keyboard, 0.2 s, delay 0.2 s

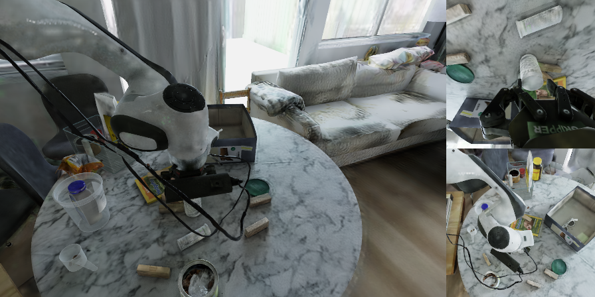R -92 473 471, -9 95 31, -97 -1 -24, 55. Camera 570, 0 58 82, 100 -1 0

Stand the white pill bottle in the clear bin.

> r5 s1 x49
